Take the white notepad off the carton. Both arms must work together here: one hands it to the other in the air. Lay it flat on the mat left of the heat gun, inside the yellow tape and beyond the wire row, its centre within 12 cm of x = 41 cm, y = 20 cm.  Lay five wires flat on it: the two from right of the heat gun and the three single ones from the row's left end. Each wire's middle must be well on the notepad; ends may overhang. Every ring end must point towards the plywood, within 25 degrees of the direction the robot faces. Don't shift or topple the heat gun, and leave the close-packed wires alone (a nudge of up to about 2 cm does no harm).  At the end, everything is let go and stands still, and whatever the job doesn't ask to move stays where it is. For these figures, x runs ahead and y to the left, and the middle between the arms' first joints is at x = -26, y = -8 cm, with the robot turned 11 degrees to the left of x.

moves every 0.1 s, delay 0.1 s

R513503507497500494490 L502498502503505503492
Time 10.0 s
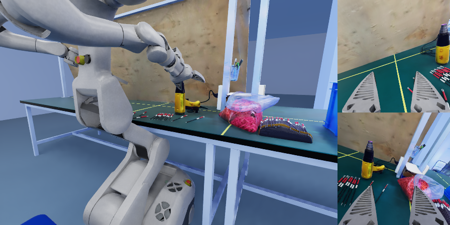C512 R532508463550541577587469460119e426468341 L417503537545535582577531444119e302441440

R526505515494500487489 L505496503505510505492
R522503516495500489495 L504499501504508504500e500495489
R522502517495500489489 L504500500504508505493e501501485
R528505518494501486489 L503496505505509505493
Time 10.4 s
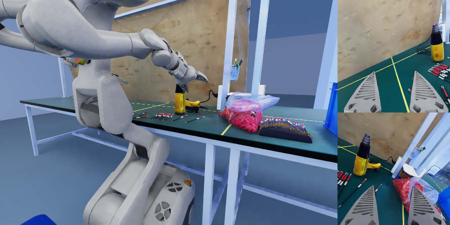C512 R541510467557539573580452463102e434477343 L419502537553533578567540437107e301438438

R522503515495500489495 L501497504504506504500
R522503516495500490490 L502498502504506504493e502504487
R527505518494500487489 L505497502505509505493e502507484
R522503515495500489495 L501495505504506503500
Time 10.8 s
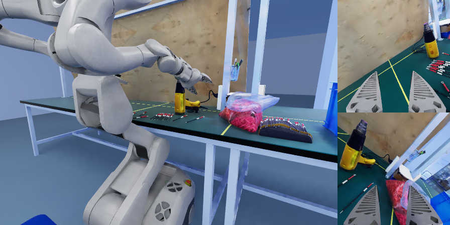C512 R550512473563535570571438467089e442486347 L421501538559532574558547433098e301438436

R522503515495500489489 L502495504504506503493
R528504517494500486489 L504495504505508504493e502507491
R522503515495500489495 L504498501504507504500e504513487
R522503516495500489489 L502494506505506503494
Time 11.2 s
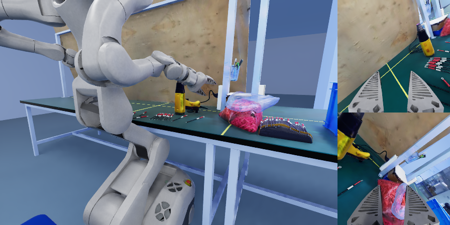C512 R560514478568529567560425472075e452494352 L422500539565532569548554431089e302439433

R529504518493501486489 L504494505505508504493
R523503515494500489500 L504496503504507504500e503510495
R523502515495500489490 L506496502505509504491e503514495
R528504517494501486490e520512520 L505492506507511505491
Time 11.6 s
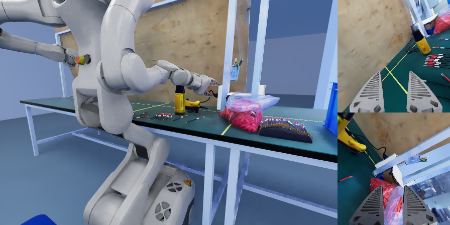C512 R569516484573524564546414479061e460499358 L423499540570532564537561429080e302442432

R521502515495500490495 L504494505506508504500
R521501516495499489490 L507495503506510505491e501509507
R527503519493500486490 L508494503507513507491e501510511
R518503515495500491500 L505493505506508504500
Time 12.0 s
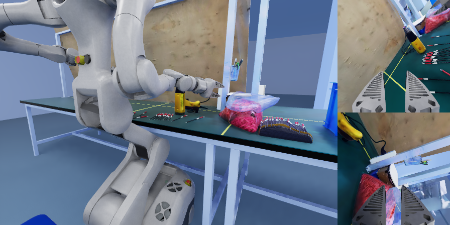C512 R579518489577516562531406487045e467503365 L425497542576533556521569431066e303444434

R518500513496500491492 L506494504506509505491
R521502513495500489491 L507495503506512506491
R516502512496500492500 L506495503505510505500e500505514
R512500511497499493491 L506496502505508504491e501505512
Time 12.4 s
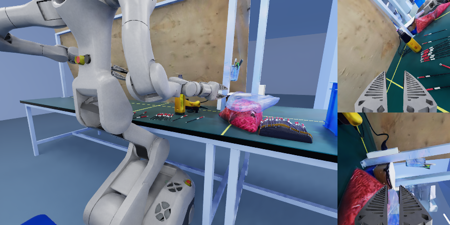C512 R588519495579510560517402494034e475505371 L427496543581535546505575434054e302444441

R512500511497499493491 L505494503505508504491
R511501510497500494500 L504496502504507504500
R509500508498500495500 L504496501503506503500
R508500506498500495500 L504497501503505502500
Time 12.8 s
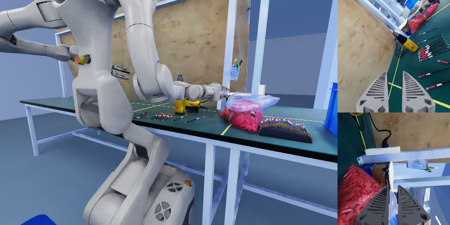C512 R593520497580506560509400498025e478506375 L428494544583537541495579439044e302445446

R505499506499499496500 L503497501502504501500
R503499506 L502498500502503501496
R503500505499500498500 L502498500502503501500
R504500504 L502498500502503502500
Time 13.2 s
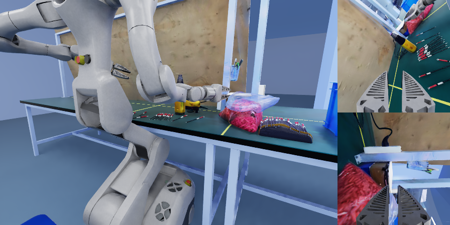C512 R594520499580503560505400499025e480506377 L429494544584538538491580441040e302444448

R504500503499500497500 L502498501502503502500
R505500503499500497500 L502498500502503501500
R502500503 L502499500
R499498503
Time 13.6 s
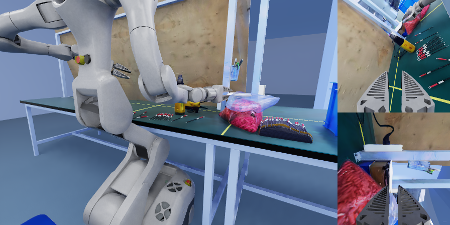C512 R596521499580502560502400500025e481506379 L430493545585538537488581443040e303444450

R499499503
R499499503
R498499502
R499499501
hold
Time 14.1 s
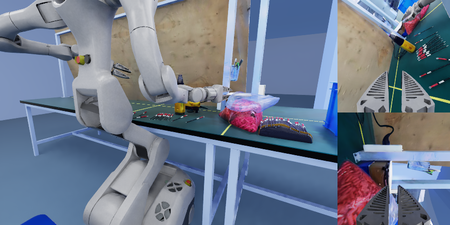C512 R596521500580502560502400500025e482507380 L430493545585538536488582444040e303444450

hold
R509505508500500500495
R517509513499500500495
R518509514
R515507512
R511505508
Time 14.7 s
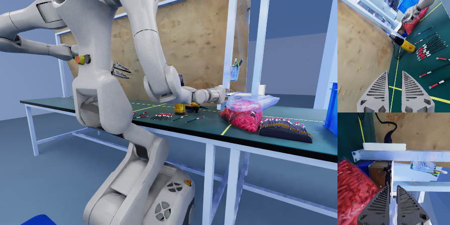C512 R602523504580502560501400502020e484507384 L430493545585538536488582444040e303444450

R509503507
R508502506
R507501506
R506501505
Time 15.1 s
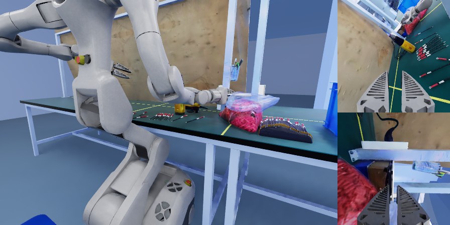C512 R605524507580502560501400502020e487507388 L430493545585538536488582444040e303444450

R505501503
R504502503
R505502503
R505501503
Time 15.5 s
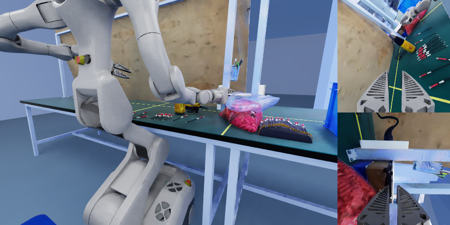C512 R607524509580502560501400502020e488507390 L430493545585538536488582444040e303444450

R504501503
R503501502501500500479
R501502500501500501479
R501502500
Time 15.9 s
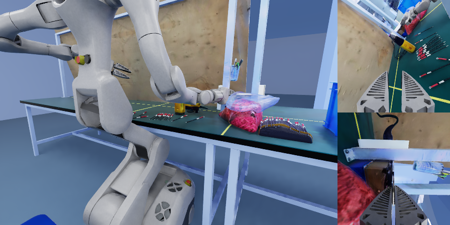C512 R608524510580501560501400501005e489506392 L430493545585538536488582444040e303444450

R501502500500500501496
R501502499
hold
hold
hold
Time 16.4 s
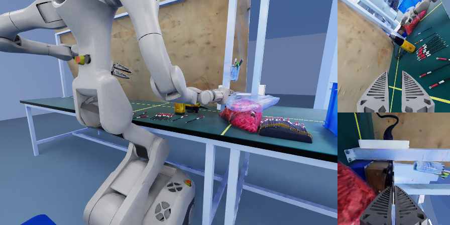C512 R608524510580502561501400501005e489506391 L430493545585538536488582444040e303444451

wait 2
R499494497 L508496503503503499500
R498489495 L517493506507505497500
R496479487 L523489508510506496500
R493471481501501498496 L524488509510507495500
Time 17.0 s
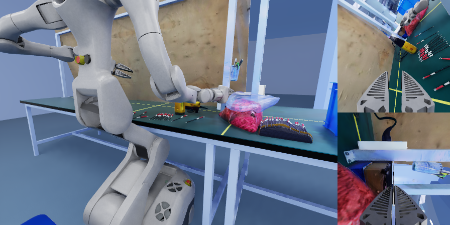C512 R607522509579503561503400501005e488506389 L434492546587534535487585449040e304445455

R491468478501501497496 L524487509510507495500
R494481485 L515491507507504497500
R492489480 L513491505506503497500
R488490471 L515492505506504497500
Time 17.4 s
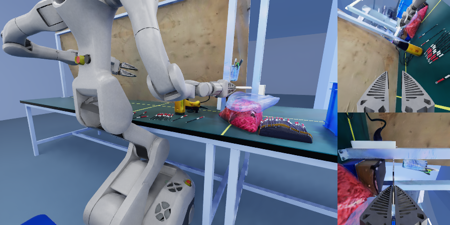C512 R603513503579501561501400499005e487506381 L442489548592525531488591460040e306448464

R485489466 L517491507507505497500
R488494475 L512492506506503498500
R488496475 L511492505505503497500
R486494469 L513493504505504497500
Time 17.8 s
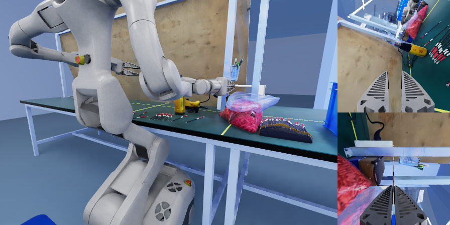C512 R598509492579501561501400499005e482504370 L448487550594520528490594468040e309448470

R483494465 L514491506507504497500
R488497474 L510492505505503498500
R485494477 L509493505504502498500
R480489476500499499496 L511493504505503498500
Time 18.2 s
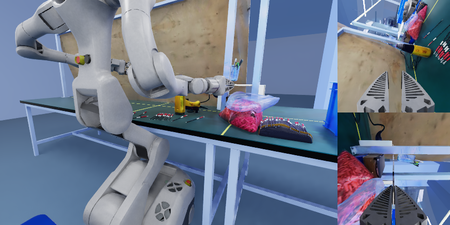C512 R591507481579501561501400500005e477500358 L453485552596514524492597476040e312448477

R479489475 L511492504505503498500
R474488486500498499495 L510492505505502498500
R470483494500496499495 L509494504504502498500
R475484497500497499495 L507494504503502498500
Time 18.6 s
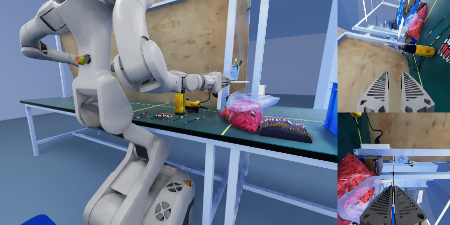C512 R582502475578500563501400499005e472496350 L456484553597511521493598481040e314448482

R476484504499497500495 L505494504503502498500
R473482510499496500496 L505494503503502499500e504510503
R472478512500495499495 L506494503503501499500e504512502
R483487507500497499495 L504493504
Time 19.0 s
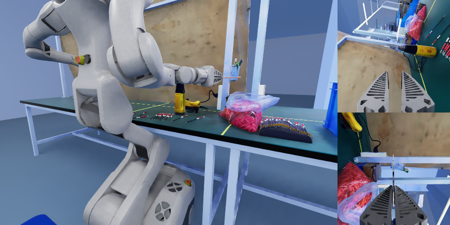C512 R570495479573501568501400500005e470493345 L459483553598509519494599485040e316449485

R483486508500497499495 L503495503501500498500
R476482511500496499495 L503497503502501499500
R472478513501496499496 L504496503
R484487507 L503496502e502509500
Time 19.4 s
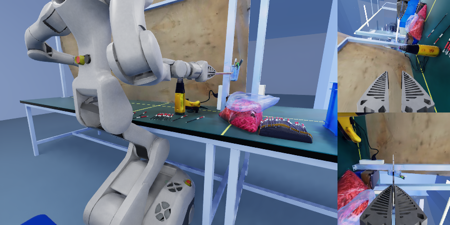C512 R563490483569501572501400500005e471492343 L460482554598508518495599487040e317451486

R485487508500498499495 L503496502501501498500e503512499
R477483513500496499495 L503496501502501498500
R473479515501495499496 L503494504502501498500
R481485511501497499495 L503496502
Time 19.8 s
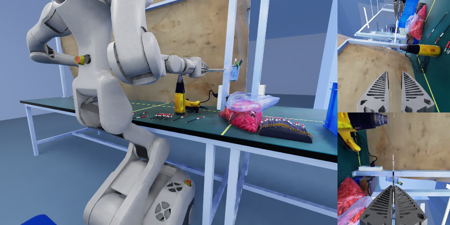C512 R554485487566501575501400501005e470492343 L461482554598506517495599489040e318453487

R480487513501497499496 L503495503502500499500
R474487517501496499496 L504496502502501499500
R472485519501495499496 L504496502
R483489512501497499495 L502495502502500499500e502506501
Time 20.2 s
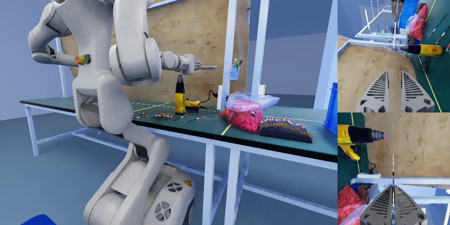C512 R543481495560501580501400501005e470493345 L463481555599505515496600491040e320454488

R483491513501497499495 L503497502e502507500
R475493518501495500495 L504497501501501499500
R471491521501495500495 L504497502502501499500
R480492515501497499495 L502496502
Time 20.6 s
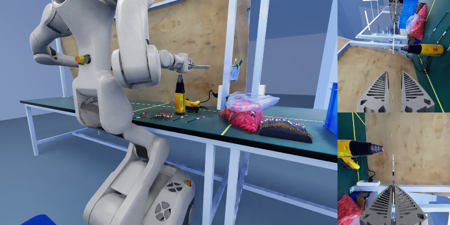C512 R533479501555501583501400501005e469495349 L464481555599504514497600493040e321455489

R481493516501497499495 L502496502501501498500
R476497520500495499496 L503497501
R473497523501495499496 L504495503502501499500
R482497515501497499496e491505511 L503496502
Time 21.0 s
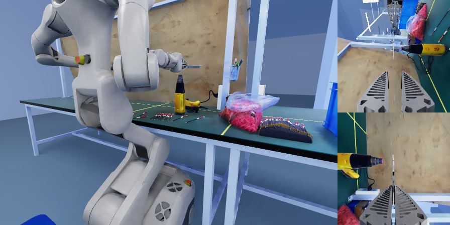C512 R523478509550501587501400500005e468498353 L465481555599503513498600495040e322456491

R482497515500497499495 L502495502
R476497519500496499495 L502497501501500499500
R471497523501495500496 L503497501501501499500
R483497515501497499495 L502497501
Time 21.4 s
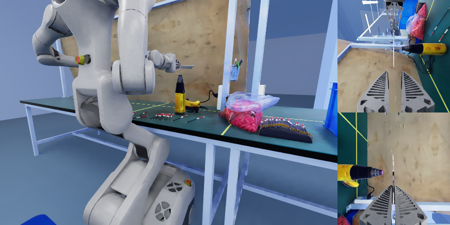C512 R514478516544501590501400500005e465500358 L466480556599503512498600496040e323456492

R483497515501497499495 L502496502502500498500
R475497520501496499495 L503497501
R472497523500495499496 L503497501501501499500
R482496516500497499496 L502497502
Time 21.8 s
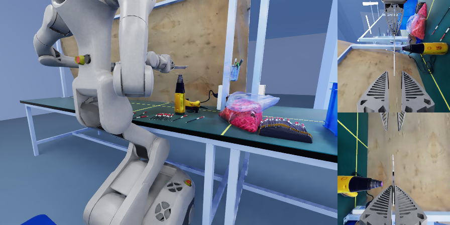C512 R505479523539501592501400501005e464502363 L467480556599501511499600498040e324457492

R485496513501497499496 L502496502
R483497513501497500495 L502497501
R483497513501497500496 L502498501501500499500
R487497511 L502498501
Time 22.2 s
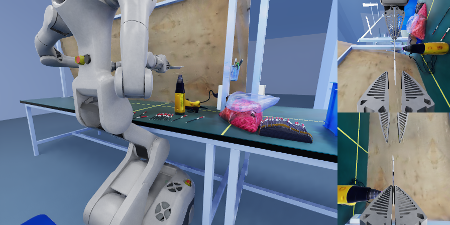C512 R499478528536501593501400500005e463503367 L468479556599501511499600499040e324457493

R490497508501498499496 L501497501
R492498507 L501498501
R493498506e495501505 L501498501500501499500
R494498505
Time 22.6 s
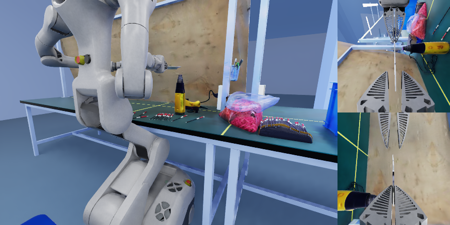C512 R495478531533501594501400500005e462504369 L468479557599501511500600499040e325458494

R495497504500499499495 L501497501
R495497503
R496496502
R496496502
